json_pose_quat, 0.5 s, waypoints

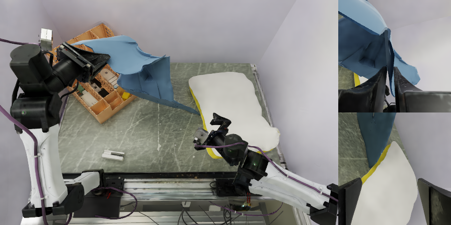R 215 -152 223, 85 48 -22, 43 -38 82, 91. L 262 210 532, 88 -46 -10, -10 -40 91, 14. Camera -182 40 963, 52 -3 -85, -1 -100 4
{"right": {"position": [0.215, -0.152, 0.223], "rotation": [0.149, 0.568, 0.536, 0.607], "gripper": 0.091}, "left": {"position": [0.262, 0.210, 0.532], "rotation": [0.490, 0.701, 0.246, 0.456], "gripper": 0.014}}

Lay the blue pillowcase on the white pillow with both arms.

{"right": {"position": [0.214, -0.142, 0.233], "rotation": [0.127, 0.555, 0.535, 0.624]}, "left": {"gripper": 0.000}}
